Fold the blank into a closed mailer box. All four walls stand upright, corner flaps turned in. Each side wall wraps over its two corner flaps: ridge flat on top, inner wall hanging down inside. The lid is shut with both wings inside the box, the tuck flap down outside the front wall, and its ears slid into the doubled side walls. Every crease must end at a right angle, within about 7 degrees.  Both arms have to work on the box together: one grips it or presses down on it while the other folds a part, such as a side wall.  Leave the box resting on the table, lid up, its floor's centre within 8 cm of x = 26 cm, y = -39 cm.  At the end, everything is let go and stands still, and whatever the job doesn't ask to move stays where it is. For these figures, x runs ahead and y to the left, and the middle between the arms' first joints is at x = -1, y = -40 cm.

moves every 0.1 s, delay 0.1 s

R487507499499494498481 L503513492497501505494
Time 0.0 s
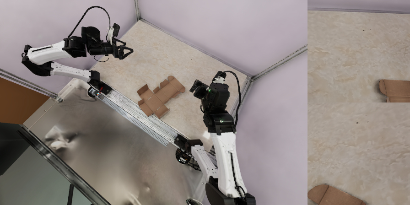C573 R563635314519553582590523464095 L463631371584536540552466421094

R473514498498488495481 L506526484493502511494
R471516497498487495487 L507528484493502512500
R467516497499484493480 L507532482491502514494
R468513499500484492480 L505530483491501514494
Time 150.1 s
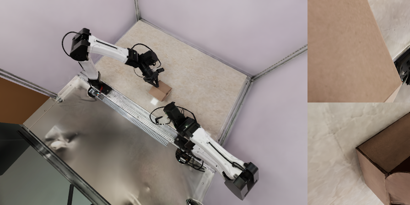C573 R519677294486578561446442562000 L504676330555566448554425462000

R497502501
hold
hold
hold
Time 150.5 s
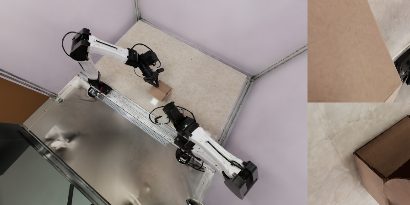C573 R518678294485578561447442562000 L504676330555566448554425462000

hold
hold
hold
hold
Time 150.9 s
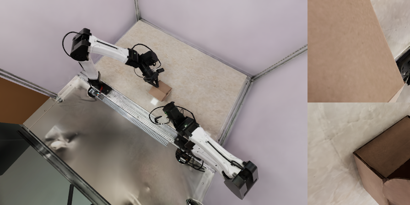C573 R518678294485578561447441562000 L504677330554566448555425462000

hold
R501500500499506505500 L498507498502499498500
R501500500498513510500 L495515496503498497500
R500500500496518514500 L494523495505495496500
R500499500496520516500 L495521494505494496500
R500499500497516513500 L502508496504494494500
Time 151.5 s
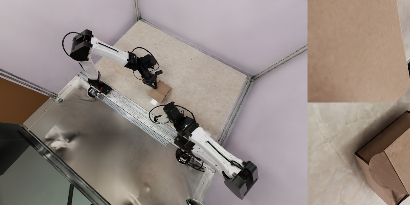C573 R519678294485578561458439568000 L501684329554568451556427461000

R500499500497515512500 L507501499504494492500
R500499500498514511500 L508499502504493491500
R500499500498514511500 L505501501504494493500
R500499500498512509500 L504500500503495494500
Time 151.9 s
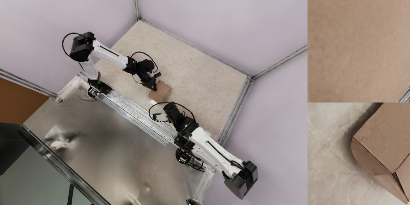C573 R519678294485578561475438574000 L501689328558568456556427461000

R501499501498512509500 L505498501503496494500
R501498501498513510500 L505499501502496495500
R501499501498515511500 L503502501502496496500
R500499501498512509500 L503501500501497497500
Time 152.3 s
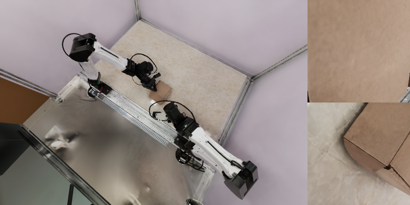C573 R519678295485578561489438578000 L502690328561568459555426460000

R500499501498514511500 L502501500501498497500
R501498501497517513500
R500498501497520516500
R500498501496522517500
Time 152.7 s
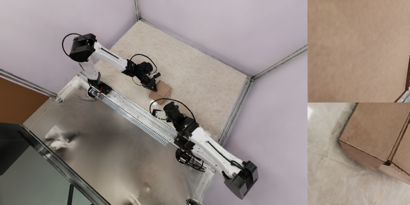C573 R519678295485578561506440579000 L502690328563566460554425461000

R500499501496523518500
R500499501496524518500
R500498501496524519500
R500498502496524519500
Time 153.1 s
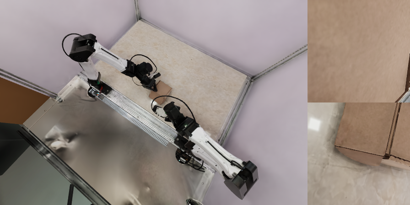C573 R519678295486578560532446578000 L503690328564566461553425461000

R500498502496524519500
R500498502496524519500
R500499501496524519500
R500498502496524519500
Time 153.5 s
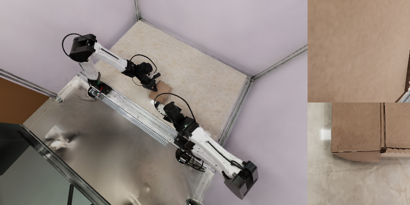C573 R519678295486579560556456570000 L503690328564566461553425461000

R499498502496524519500
R499498502496524519500
R499499502496524519500
R500498502496525519500
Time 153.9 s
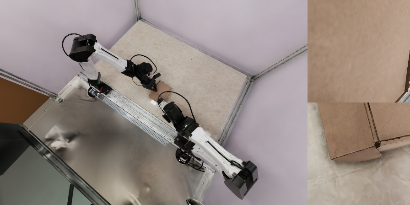C573 R519678295486579560576470557000 L503690328564566461553425461000

R500498502496525519500
R500498502496524518500
R500498502497524518500
R500498502497524518500
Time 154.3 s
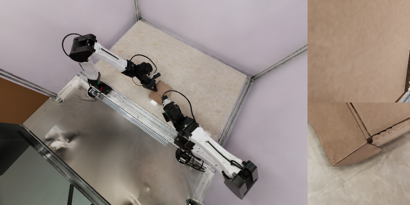C573 R519678295486579560591487539000 L503690328564566461553425461000

R500497503497524518500
R500497503497524518500
R500497503497524518500
R500497503497525518500
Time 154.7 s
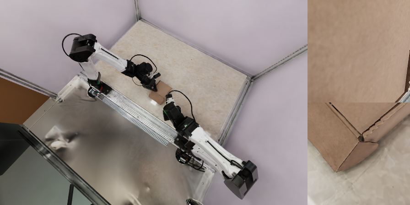C573 R520678295486579559598504518000 L503690328564566461553425461000

R500497503497525518500
R500497503497525518500
R500497503497524518500
R500496503497524518500
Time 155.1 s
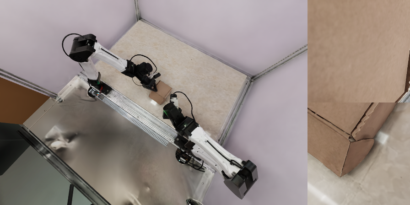C573 R520679295486579559598521495000 L503691328564566461553425461000

R500496503497524518500
R500496503497524518500
R500496503497524518500
R500496503497524518500
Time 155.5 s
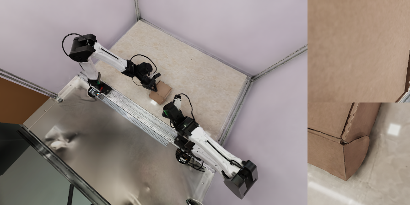C573 R520679295485580559589536473000 L503691328564566461553425461000

R500496504497524518500
R500496504497524518500
R500496503498518513500
R499496503499512508500
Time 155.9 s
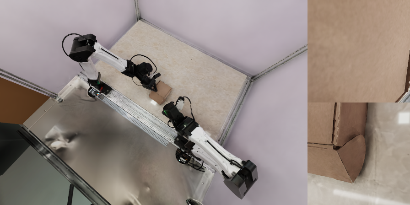C573 R520679294485580559575548454000 L503691328564566461553425461000

R499495503501506504500
R500495504501503502500
R500494504
R500494504
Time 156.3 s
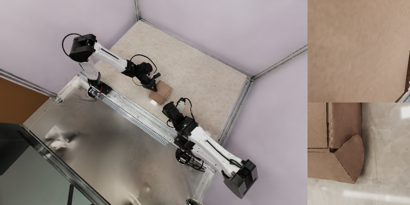C573 R520679294486580558569551448000 L503691328564566461553425461000

R499494503
R499494503
R499494503
R500495503
R500497502
hold
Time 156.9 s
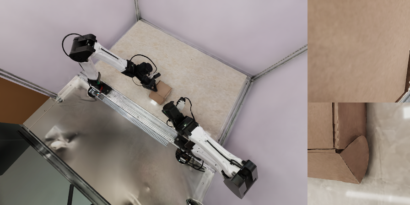C573 R519678295485579559568552448000 L503691328564566461553425461000

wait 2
R505506508501497505500
R509511516500493512500 L500502500
R512518521500490517500 L500502500
R508523519499484520500 L500503500
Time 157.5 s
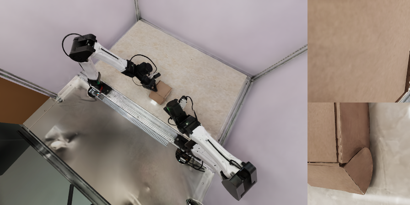C573 R523679299482578561563556447000 L503691328564566461553425461000

R498521517501478522500 L500503500
R493519518502476524500 L500503500
R492517517504475525500 L500503500
R492514517505475525500 L500503500
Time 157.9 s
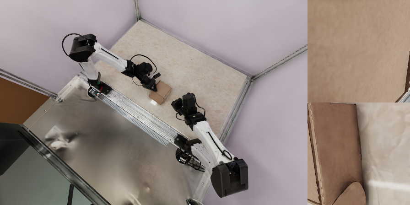C573 R531687307465575557555565448000 L503691328564566461553425461000

R486513518506479520500 L500503500
R482511518507483514500 L500503500
R480502514508486509500 L500502500
R482497516509490506500 L500502500
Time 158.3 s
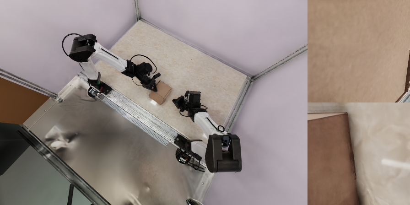C573 R531695313448569551549572452000 L503691328565566461553425461000

R485496518508492504500 L500502500
R487500517506493504500 L500502500
R488503513504493504500 L500502500
R489500506504494504500 L500502500
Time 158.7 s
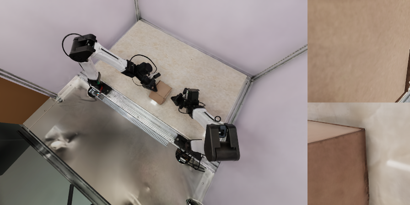C573 R530697318446566552550575456000 L503691328565566461553425461000

R488498503504494503500 L500502500
R486497502504494503500 L500502500
R485499501503494503500 L500502500
R485501501502495503500
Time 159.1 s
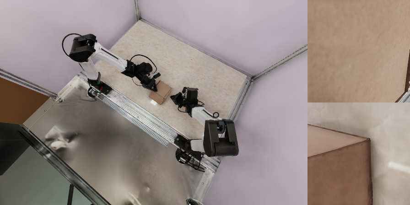C573 R528698320445565552550576458000 L503691328565566461553425461000

R486501502502496503500 L500502500
R487500503502497503500 L499502500
R490499502501497503500 L499502500
R492498501501498503500 L499502500
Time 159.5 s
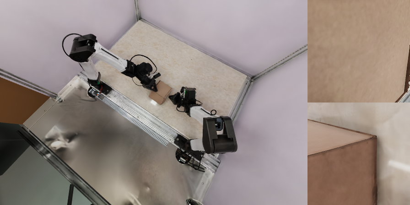C573 R526699321443564551551576460000 L503691328565565461553425461000

R494497500501498503500 L499502500
R494498499501498503500 L499502500
R494499498501497502500 L499502500
R494499497500497502500 L499502500
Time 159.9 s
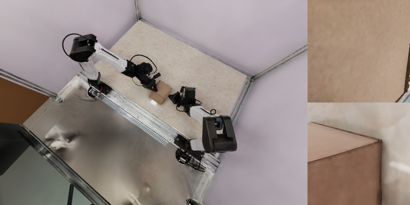C573 R526699322443564552550577461000 L503691328565565461553424461000

R494500497500497502500 L499502500
R495499497500498502500 L499502500
R496500497 L499502500
R497500497 L499502500
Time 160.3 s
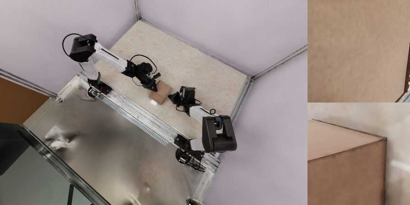C573 R525699322442563552550577462000 L503691328565565461553424461000

R498500497 L499502500
R500501497 L499502500
R500502497 L499502500
R501502497 L499502500
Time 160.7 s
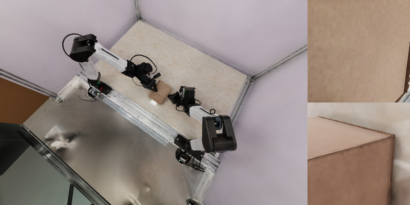C573 R524698322441562552550578463000 L503691328565565461553424461000

R501502498 L499502500
R501502498 L499502500
L499502500
L499502500
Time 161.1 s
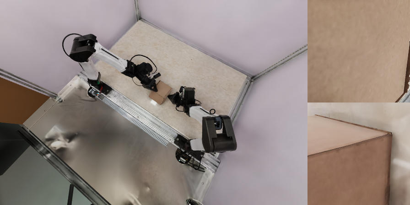C573 R524698321441562551550578462000 L503691328565565461553424461000

L499502500
R496500494 L499502500
R492500488 L499502500
R490499486 L498502500
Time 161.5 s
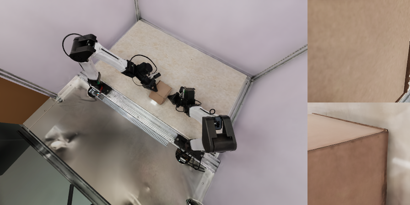C573 R524699320441563550550578461000 L503691328565565461553424461000

R492495491 L499502500
R495492497503502499500 L498502500
R497493499503502499500 L499502500
R498495500503502499500 L499502500
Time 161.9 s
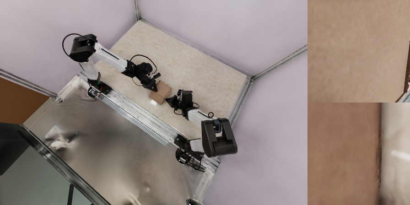C573 R520700315440563549550577461000 L503691328565565461552424461000

R500496502503502499500 L499501500
R502496504503502499500 L498502500
R502495505503502499500 L498502500
R508492505502501499500 L498502500
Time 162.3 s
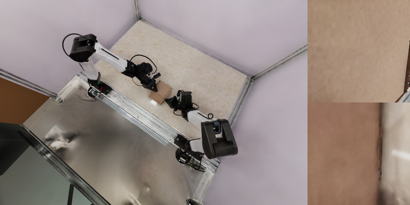C573 R519700314440563549549578461000 L503691328565565461552424461000

R514490505 L498502500
R521482494 L499502500
R524476483 L499502500
R511479473 L498502500
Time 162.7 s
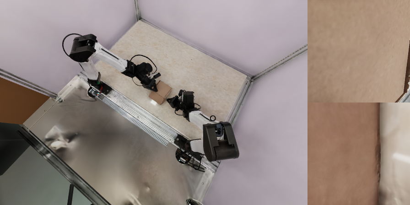C573 R523697315441562552548578461000 L503691328565565461552424461000

R498491467499497499500 L498502500
R489507465496497499500 L498502500
R491513474494497499500 L498502500
R494509481495500498500 L499502500
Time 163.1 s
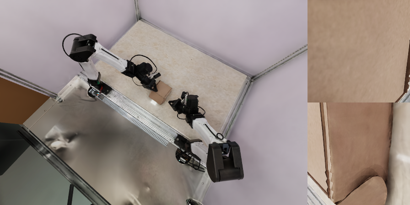C573 R523691307440560553549580465000 L503691328565565461552424461000

R497504488497501498500 L499502500
R496503487498501498500 L498502500
R497504488497501499500 L498502500
R499505489497502499500 L498502500
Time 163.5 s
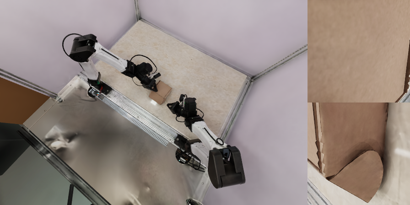C573 R521691303439560552550580465000 L503691328565565461552424461000

R499506490497502499500 L498502500
R498506489497502498500 L499502500
R498504491497502498500 L498502500
R500504494497502498500 L498502500
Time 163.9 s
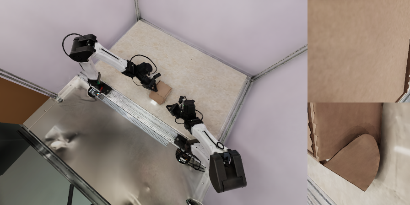C573 R519692300439561552549579465000 L503691328565565461552424461000

R503505496497502499500 L498502500
R504506497497502498500 L498502500
R503506497497501498500 L498502500
R503505498497501498500 L498502500
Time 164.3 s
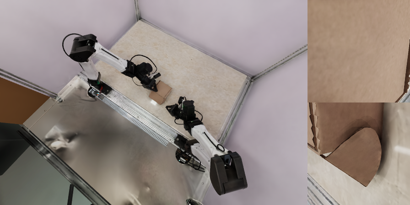C573 R519691299440561552549579464000 L503691328565565461552424461000

R503505498 L498502500
R502504499 L498502500
R502502500 L498502500
L498502500
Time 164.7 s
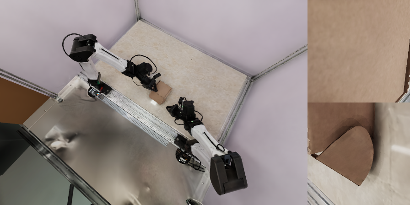C573 R519693299441562551550578462000 L503691328565565461552424461000

L498502500
R500499502 L498502500
R499498502 L498502500
R499498502 L498502500
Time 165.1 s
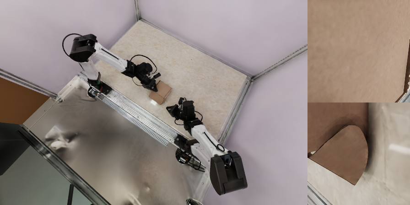C573 R520693298441563550550577461000 L503691328565565461552424461000

R499497502 L499502500
R500497502 L499502500
R500497503 L498502500
R500498502 L499502500
R499498501 L499502500
L499502500
L499501500
L499501500
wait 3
L499501500
R507498513
R515497525
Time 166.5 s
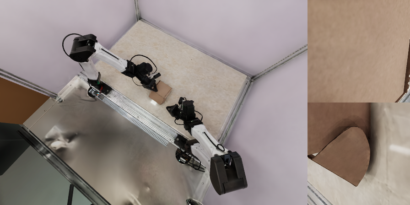C573 R520693299441563550550577461000 L503691328565565461552424461000

R521496534501498501500
R523496535501497500500
R511503529501494501500
R500509523500494501500
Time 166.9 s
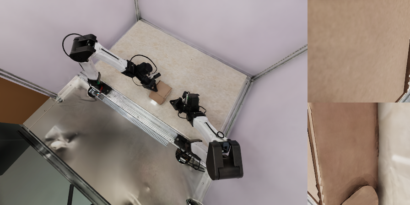C573 R527691311443563553549578460000 L503691328565565461552424461000

R493515517500494501500
R493512515501496501500
R494505516504496501500
R495500514505497501500
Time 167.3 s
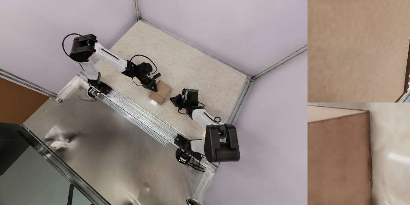C573 R527696316442565549549576458000 L503691328565565461552424461000

R492499510504497501500
R490500506503497501500
R489501505502497501500
R489502505502498501500
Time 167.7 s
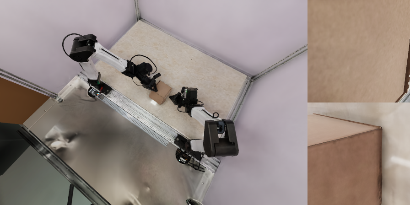C573 R526697320441564550550577460000 L503691328565565461552424461000

R490503505
R490503505
R493502504
R496501504
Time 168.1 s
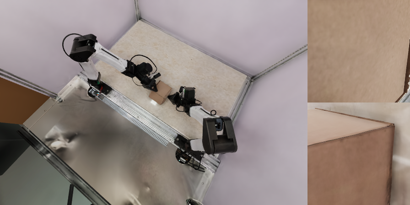C573 R523698320440563549551578462000 L503691328565565461552424461000

R498500503
R498500503
R498501502
R498501501
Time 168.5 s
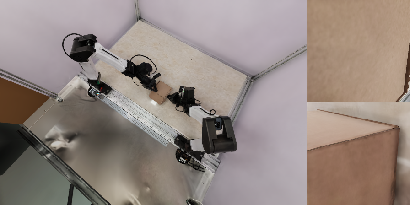C573 R523698321440563550550578463000 L503691328565565461552424461000

R498501501
hold
hold
hold
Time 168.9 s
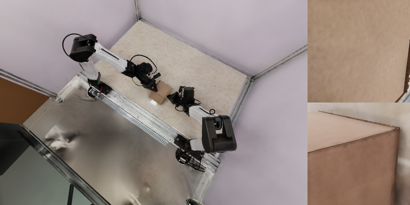C573 R523698321440563550550578462000 L503691328565565461552424461000

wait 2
R495499494
R491499489
R490499486
R489499483
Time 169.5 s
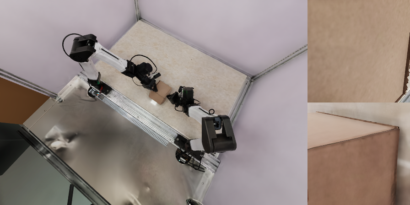C573 R522698321441563551550577462000 L503691328565565461552424461000

R491497485
R492496486
R494496489
R496496492
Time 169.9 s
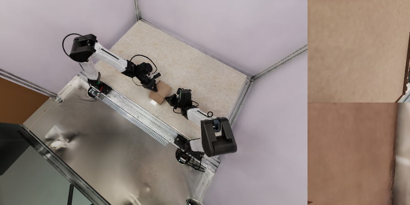C573 R519699318441563550551577462000 L503691328565565461552424461000

R498497494
R499497495
R505493495
R511490494
R519484485
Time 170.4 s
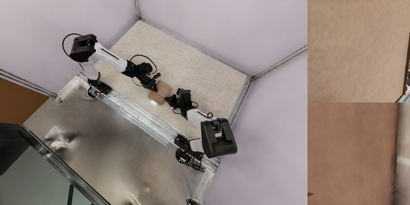C573 R519698317441563551550578462000 L503691328565565461552424461000

R524482474
R520490473497498499500
R507501465495497499500
R496512463493496499500
